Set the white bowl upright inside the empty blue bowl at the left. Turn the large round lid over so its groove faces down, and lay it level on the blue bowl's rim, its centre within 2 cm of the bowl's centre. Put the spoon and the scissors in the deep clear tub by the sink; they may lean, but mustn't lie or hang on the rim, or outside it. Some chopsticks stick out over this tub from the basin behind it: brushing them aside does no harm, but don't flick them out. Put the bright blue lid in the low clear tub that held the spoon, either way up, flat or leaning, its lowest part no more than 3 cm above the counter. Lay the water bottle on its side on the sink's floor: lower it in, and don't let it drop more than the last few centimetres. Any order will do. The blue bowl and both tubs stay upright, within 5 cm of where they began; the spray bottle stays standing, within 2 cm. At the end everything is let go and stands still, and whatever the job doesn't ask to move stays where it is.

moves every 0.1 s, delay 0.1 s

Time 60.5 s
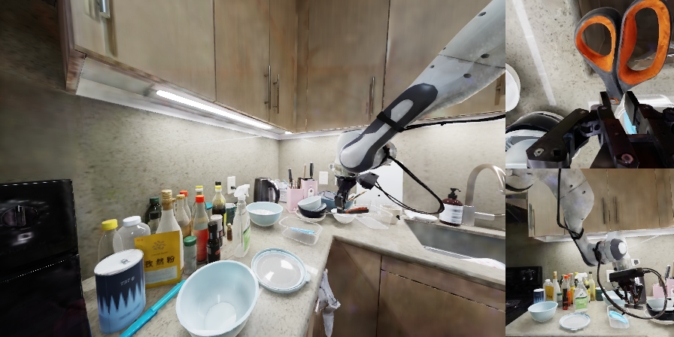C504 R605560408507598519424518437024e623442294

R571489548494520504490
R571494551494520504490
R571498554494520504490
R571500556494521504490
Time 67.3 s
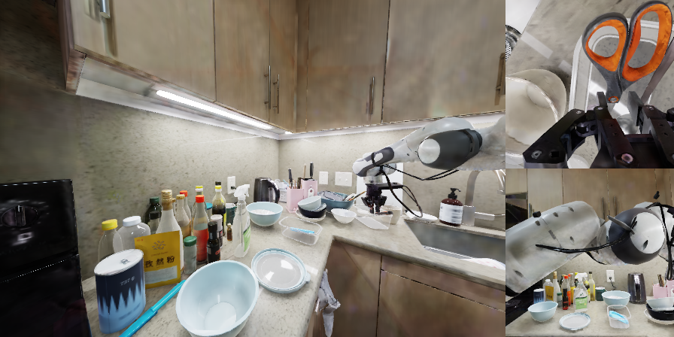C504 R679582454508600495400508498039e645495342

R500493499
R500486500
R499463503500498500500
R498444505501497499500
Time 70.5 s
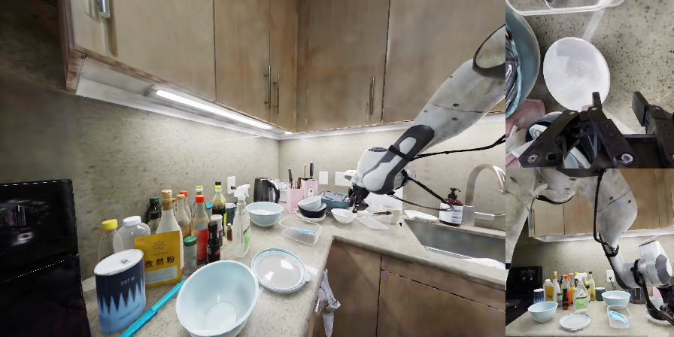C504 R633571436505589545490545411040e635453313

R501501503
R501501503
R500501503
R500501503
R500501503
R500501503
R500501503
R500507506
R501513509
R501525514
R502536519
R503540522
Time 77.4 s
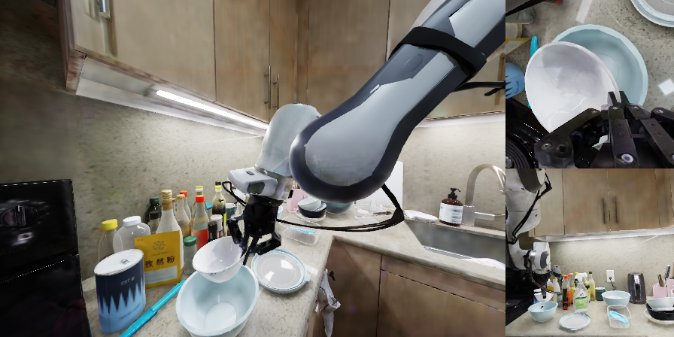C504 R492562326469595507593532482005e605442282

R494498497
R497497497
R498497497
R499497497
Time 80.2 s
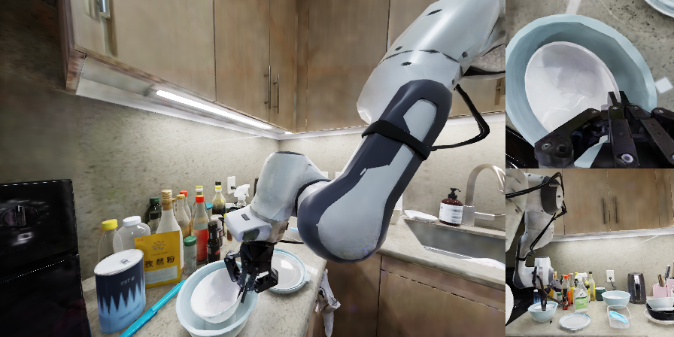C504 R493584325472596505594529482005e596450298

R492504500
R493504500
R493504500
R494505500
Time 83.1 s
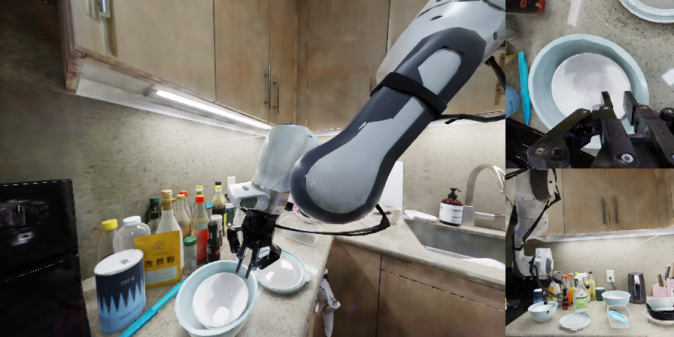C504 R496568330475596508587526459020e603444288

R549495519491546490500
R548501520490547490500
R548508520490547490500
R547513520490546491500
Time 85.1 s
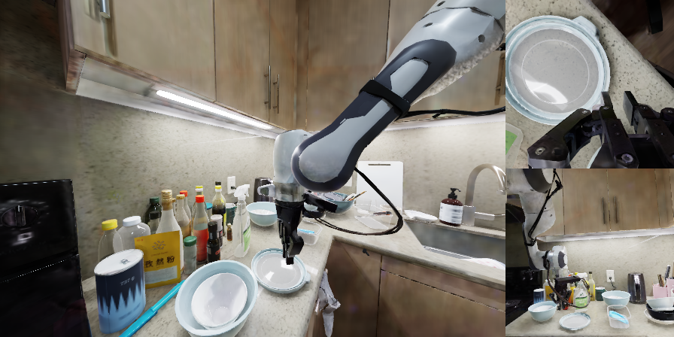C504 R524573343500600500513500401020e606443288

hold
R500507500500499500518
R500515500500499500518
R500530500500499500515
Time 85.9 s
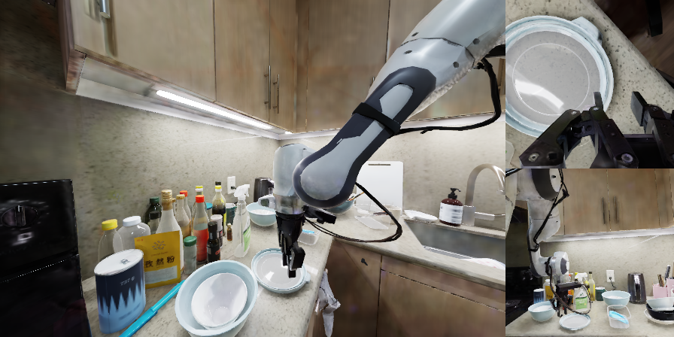C504 R525586344501600498515498401038e603447296

R496539497
R495528498
R495520499
R494511499
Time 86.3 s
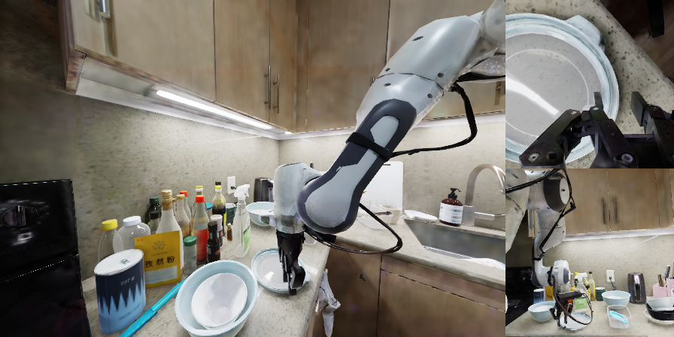C504 R526596343501600497515497401038e600451302

R494506500503500501500
R494503500503500501500
R494502500503501501500
R494502500503501501500
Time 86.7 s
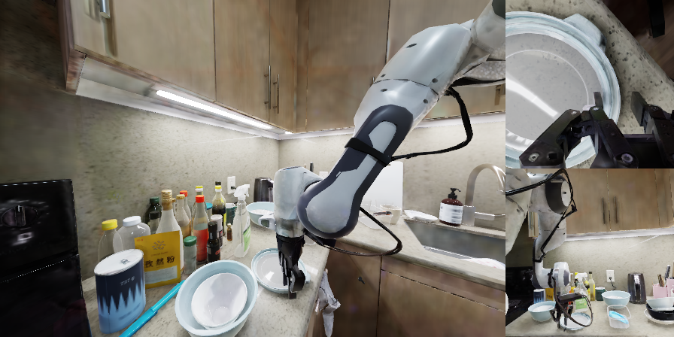C504 R526597343501600497515497401038e600452303

R495502500503501501500
R496502499
R498502499
hold
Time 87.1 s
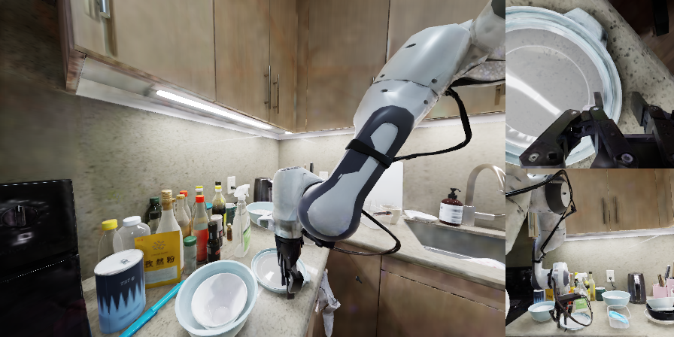C504 R524597343501600500514499401038e599452303

hold
hold
hold
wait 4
R501499499500500500462
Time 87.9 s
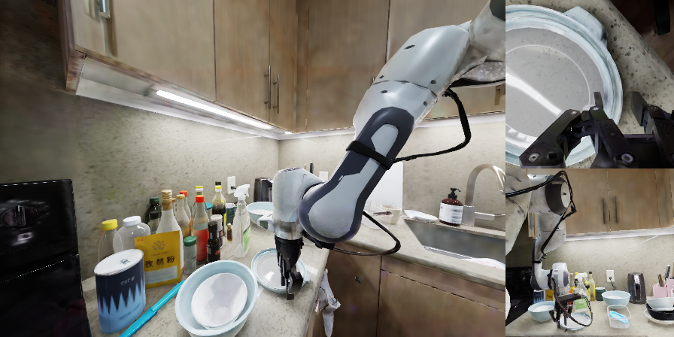C504 R524597343500600500514500401038e599452303

R501498500500500500462
R500498500500500500465
R500498500500500500474
R503496499500499500483
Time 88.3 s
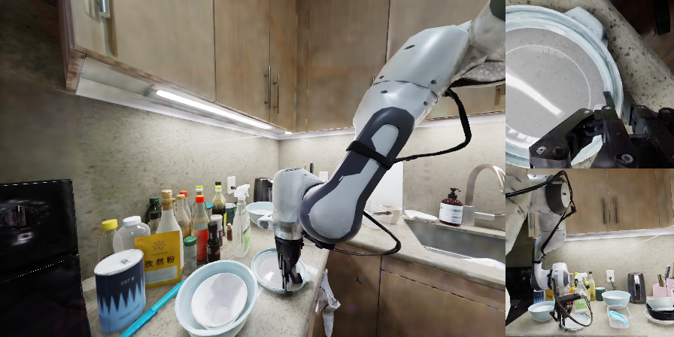C504 R524597343500600500514500401015e599452303

R505495497500498500485
R515490492500496500485
R525486487500494500485
R539485481500490500490
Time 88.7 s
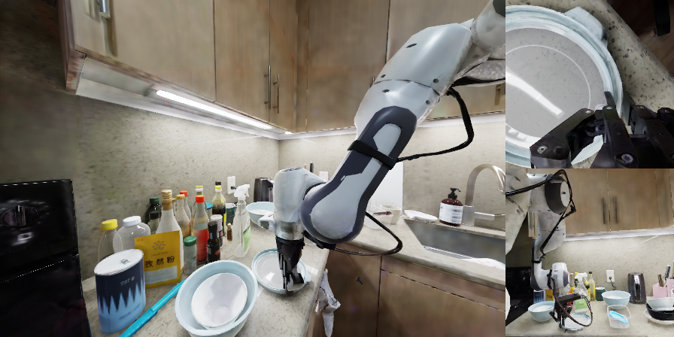C504 R526597342501600500516500401015e600450301

R549486476499488500490
R548493476499488500490
R544500478500490500490
R531504484500493500490
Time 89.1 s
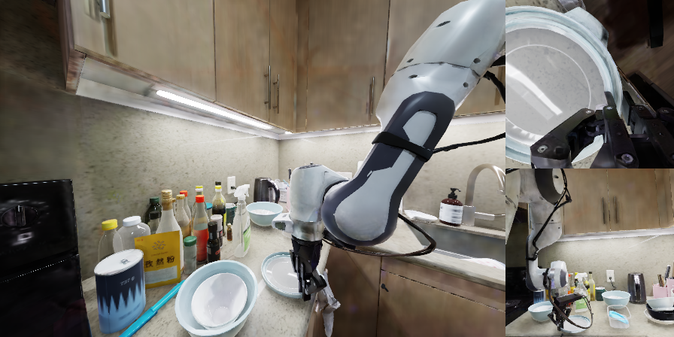C504 R538595337501600500526500403014e605446296

R520507488499495500490
R511505493499497500490
R508504495
R507504496
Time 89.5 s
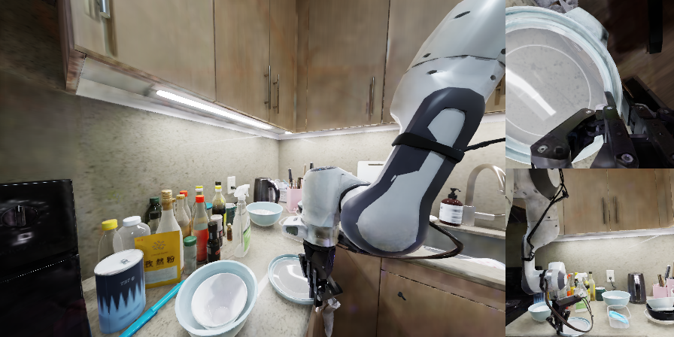C504 R541596335500600501528501404014e606445293

R507504496498498499490
R507503496498498499490
R507503496498498499490
R506503496
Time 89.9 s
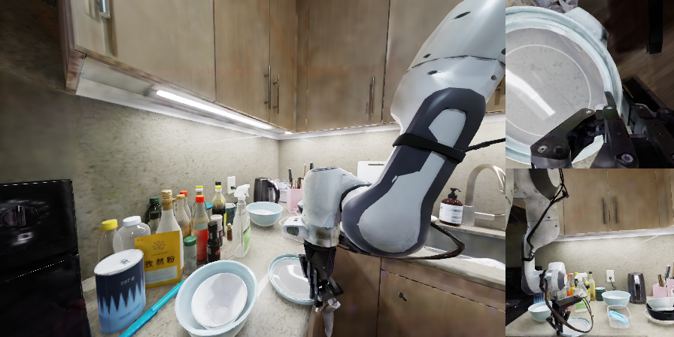C504 R542596335500600501529501404014e606445293

R504503496
R503502496
R501502496
R501501497
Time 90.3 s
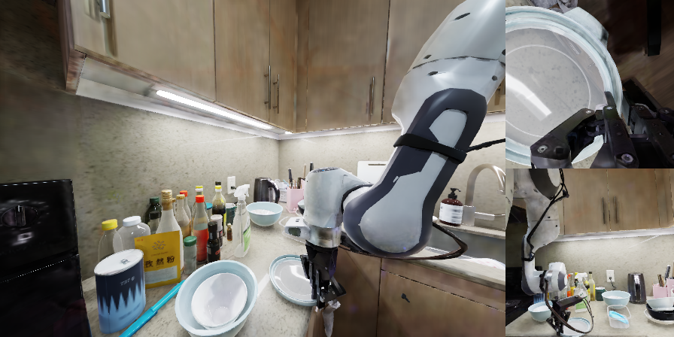C504 R543597335500600500530500405014e607445293

R500501498
hold
hold
hold
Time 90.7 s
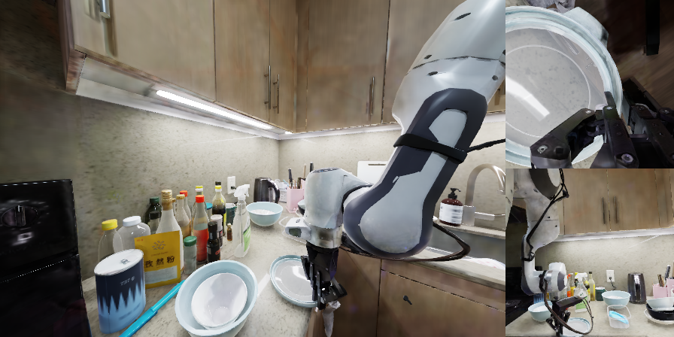C504 R543597334500600500529500404014e607445293

R500500500500500499517
R500500500500500499517
R499500500500500499517
R495498504501500501509
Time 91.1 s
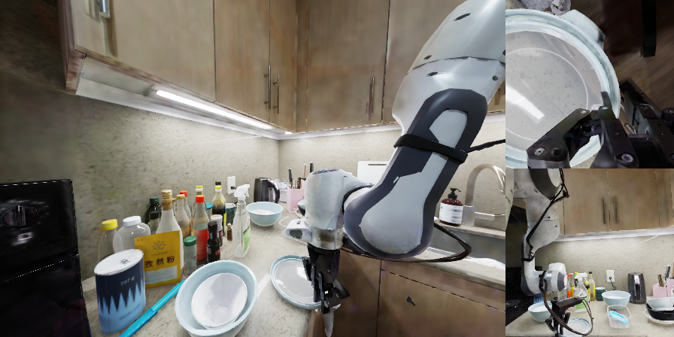C504 R544597333502600499529498404030e607445293

R494488505
R494479505
R499467504497503501500
R504455505493506499500
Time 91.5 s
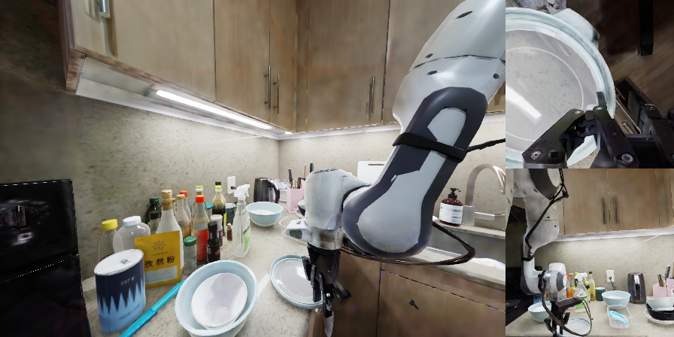C504 R544596331501600495528495404032e607444291

R514456506485512498500
R520461505478516497500
R523469504473520497500
R523476505470522497500
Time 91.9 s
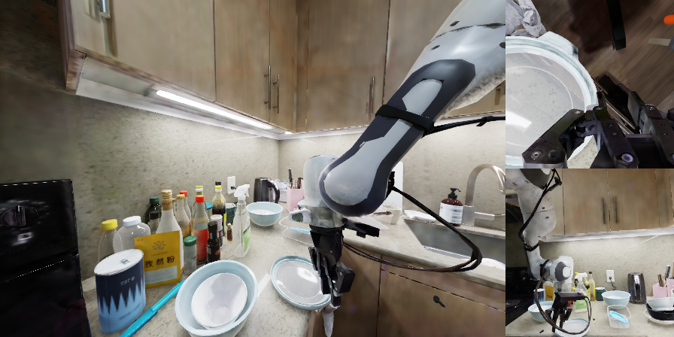C504 R550586329504596474512473404032e610442287

R522480507470523499500
R519484508469524501500
R517487509469524503500
R517489510469525505500
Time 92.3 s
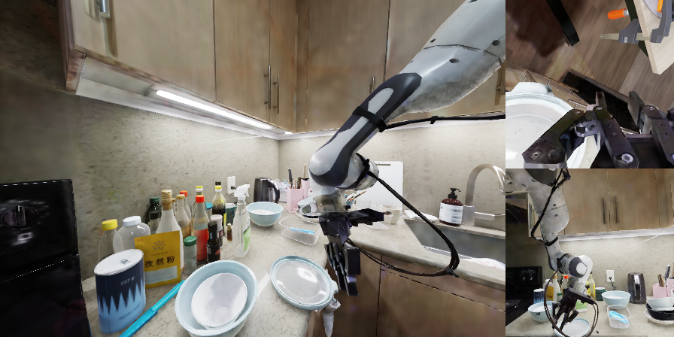C504 R558580327496583444489444418032e614443293

R516490511470526507500
R516491512470527508500
R516493514472528509500
R515495515474529510500
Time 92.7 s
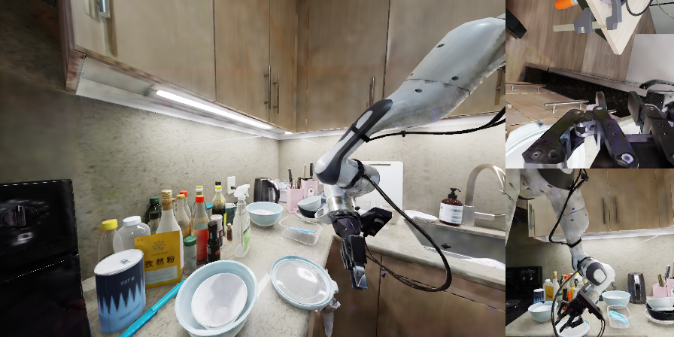C504 R564577326473560425475420445032e619447304

R515499516476530511500
R515502516478531512500
R514506517480532512500
R514510516482533513500
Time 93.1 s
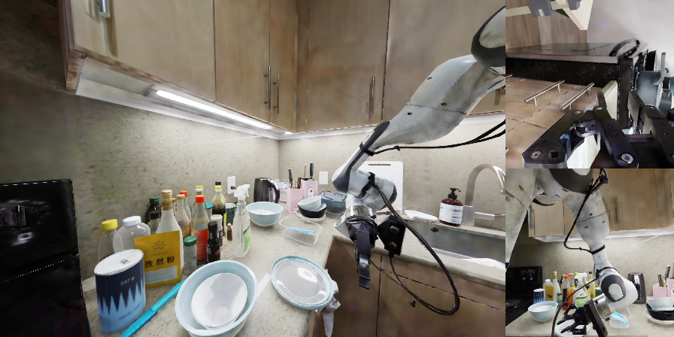C504 R567575329443536426474407475032e626453313

R514514514485534513500
R513516514487536512500
R513519514491537511500
R512521514493537510500
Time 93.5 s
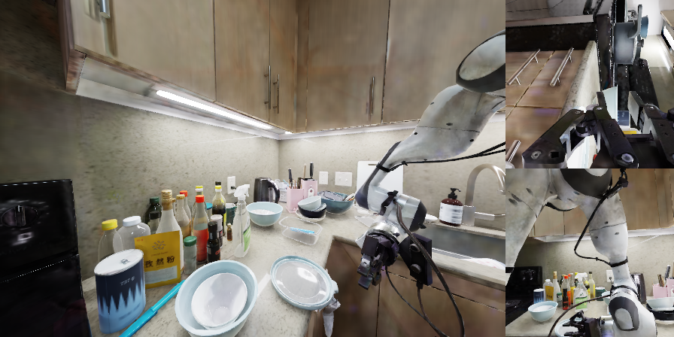C504 R568578333415515449484401498032e636458320

R512526514497538508500
R511530514499538506500
R511534514502539504500
R510537513503539503500
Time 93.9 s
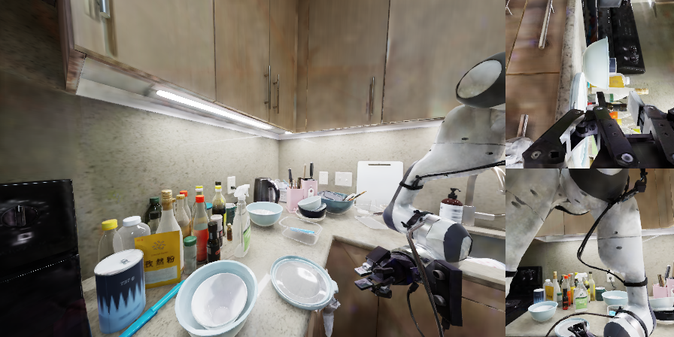C504 R569583339401503487496400504032e644464324

R510536511503536501500
R510535509503533501500
R509529505502524500500
R508523503501517499500
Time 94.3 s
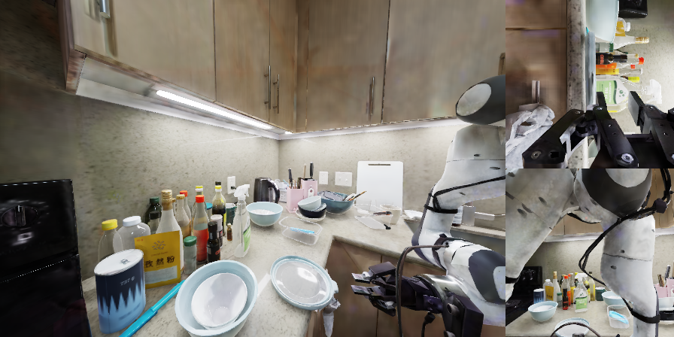C504 R571592344403500523501400501032e652472328

R506514501501509499500
R505508500500504499500
R504505498
R504503498
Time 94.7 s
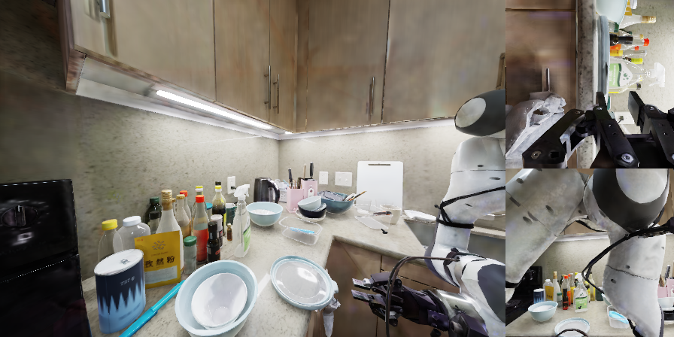C504 R571594344405499531501400499032e655477330

R504503497
R504503497
R504503497
R503503497
R503503497
R502503497
R501502497
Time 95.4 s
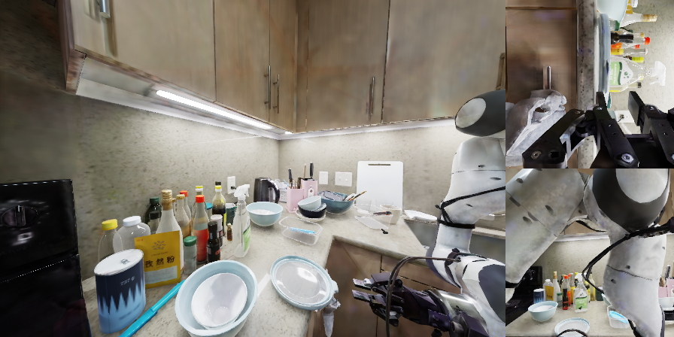C504 R572595345405500531500400500032e655477330

R500501497
R499500497
R500500498
hold
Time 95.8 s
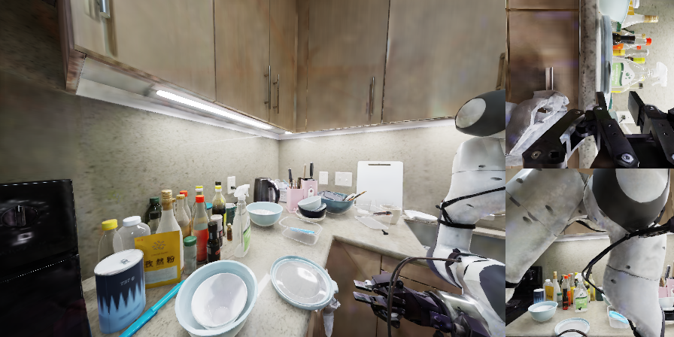C504 R572595344405500531500400500032e655477330

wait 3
R496500502
R491500502
R484500504
R476500506
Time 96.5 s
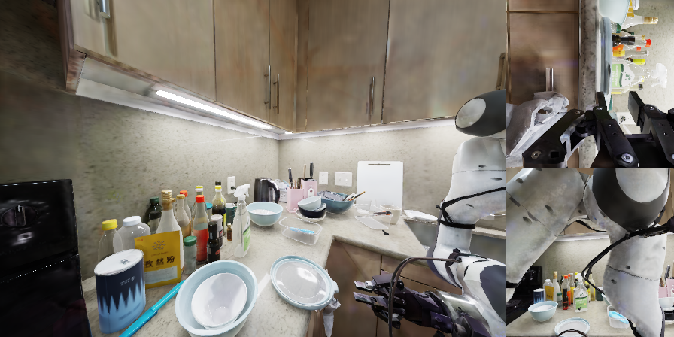C504 R572595344405500530500400500031e655477330

R471501508
R469502508
R471503508
R473504508
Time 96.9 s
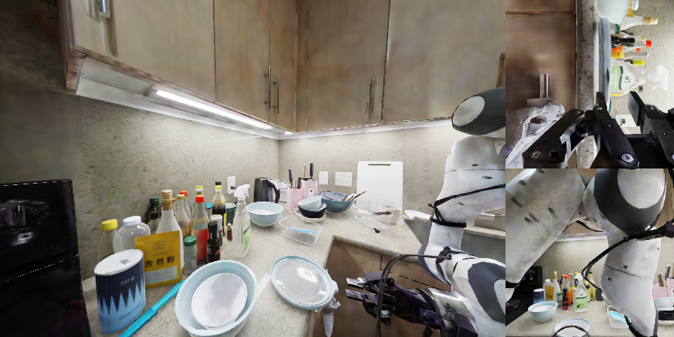C504 R565594345405500530500400500032e653477331

R478505508
R482505508
R487506508
R490506507
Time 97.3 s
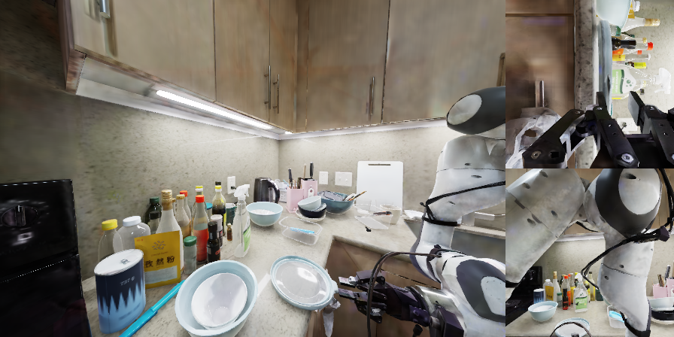C504 R561594345404500529500400500032e651477332

R492506506
R492505506
R492505505
R492505504
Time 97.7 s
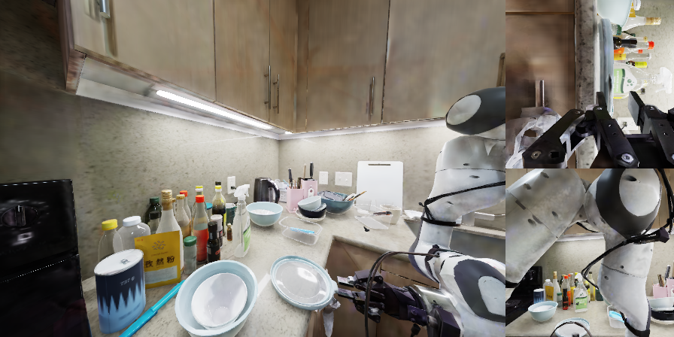C504 R561594346405500530500400501032e650477333

R494504502
R497502501
hold
hold
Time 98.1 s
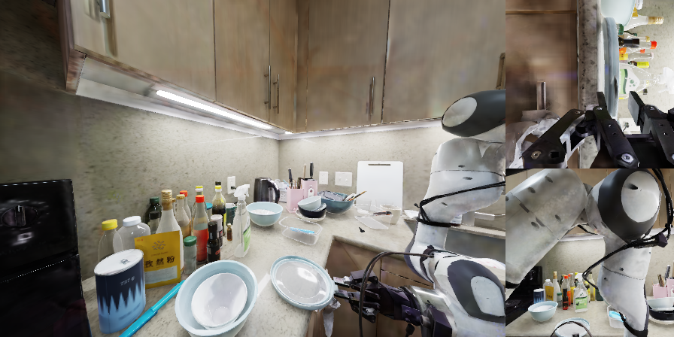C504 R559595347405500530500400501032e649478333

R502499500
R502499500
R502499500
R502499500
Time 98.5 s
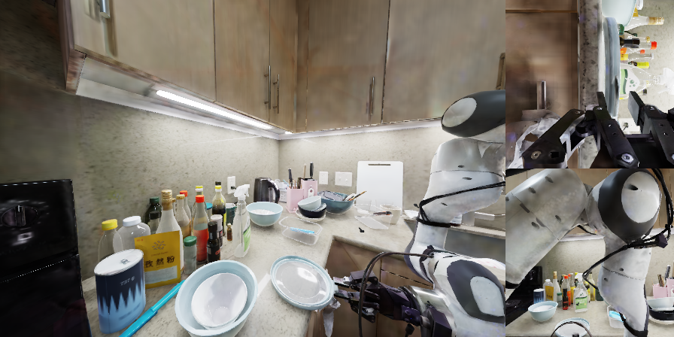C504 R559595347405500530500400500031e649478334

R502499500
R502499500
R502499500
R502499500
R502499500500501500469
R502499500500501500469
R501499499500501500471
R500499499500501500481
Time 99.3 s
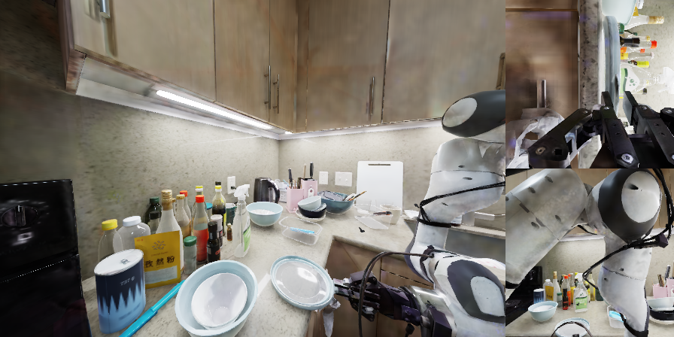C504 R559595347405500531500400500010e649478333

R500499498500500500490
R500499499500500501493
R500495499499500501493
R500492499499500501493
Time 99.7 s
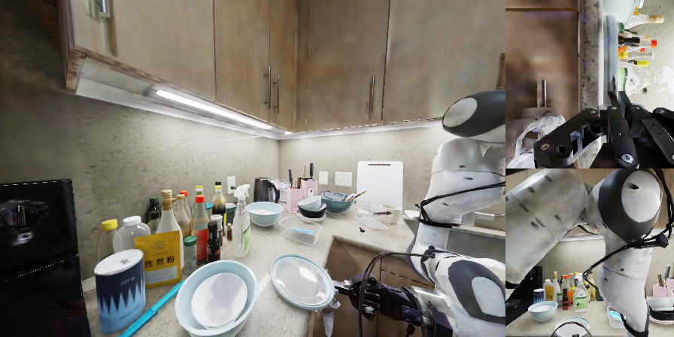C504 R559595347405500531500400500007e649478333

R500480499496500502493
R500469500494500502493
R500458501483500506494
R500449502474499509500
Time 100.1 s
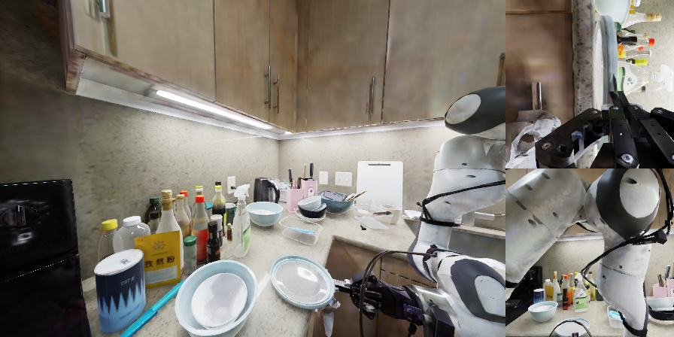C504 R559592347405500532502400505003e649474330

R500444501462499513500
R501441501454498516500
R500442499450498518497
R500444498448499518497
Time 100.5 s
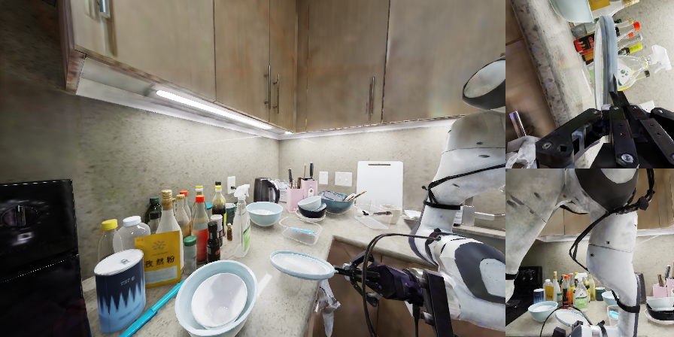C504 R559579348405500532515412544003e645462321

R499450497447499518497
R497455496446498518497
R494462495444498519497
R492466495442498520497
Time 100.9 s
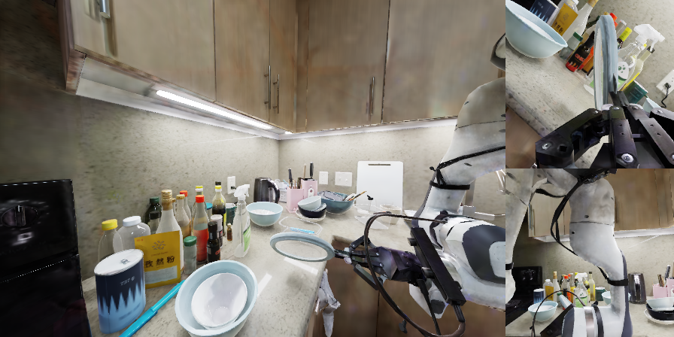C504 R559568347405501532527451583003e639451309

R490471495442498520497
R489474495442498520497
R486476495442497520497
R483477495440497521497
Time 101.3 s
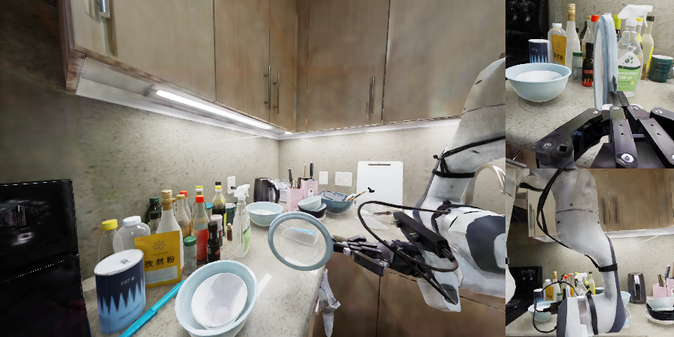C504 R556563346405502531531509595003e633445301

R477480493441496520497
R471483491443495519497
R463487488445494517497
R457491486446493516497
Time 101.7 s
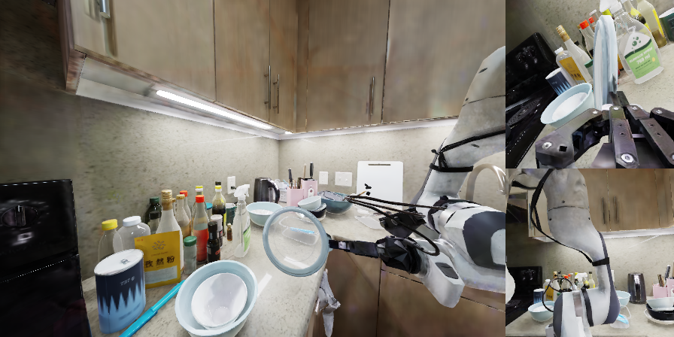C504 R551561344404502528523564573003e629444298

R452496485446491515497
R448500485447490514497
R441502486453490512497
R434504487459490510497
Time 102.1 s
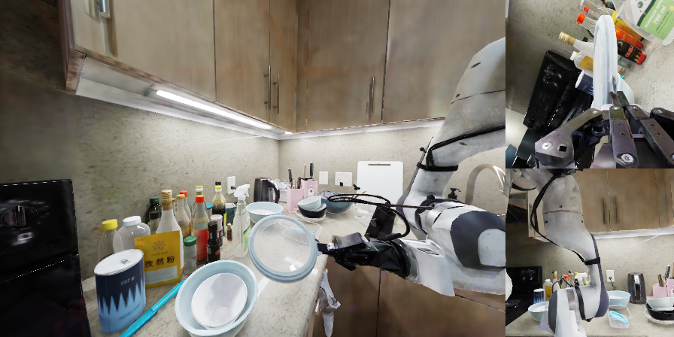C504 R539561337402503520510594533003e625444299

R425506485468488508497
R419508483475487507497
R420508484482488505497
R424508486487489504497
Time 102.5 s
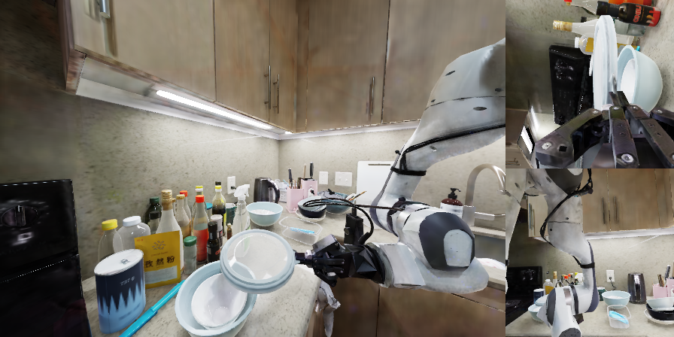C504 R521564330400503509504600509003e622449307

R439506491490492504497
R453504496492494503497
R469501501494496503497
R479499504496498502497
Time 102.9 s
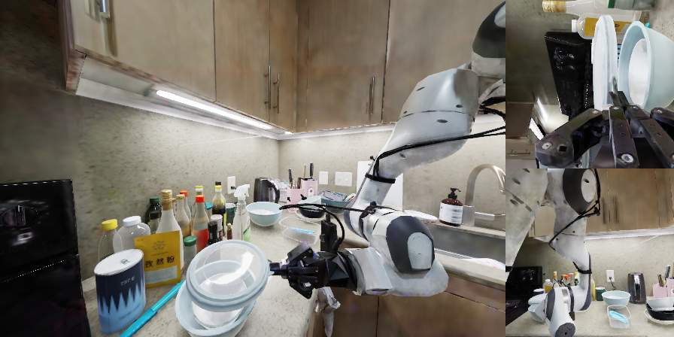C504 R508566326400502502502600503003e619454315

R485498504497498502497
R487497503497498502497
R488496502498498501497
R489496502498498501497
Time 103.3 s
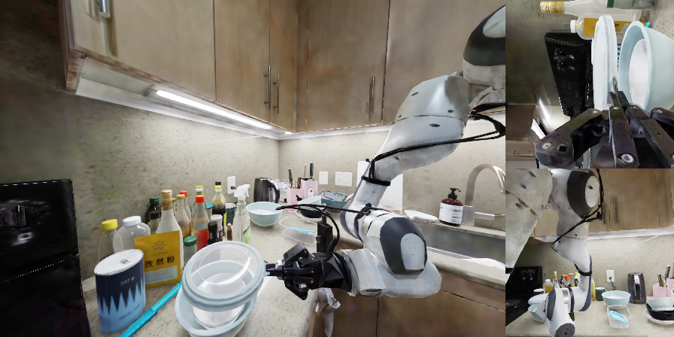C504 R507567327400501502501600502003e619456318

R490497501e499503504
R492497500
R496499499
hold
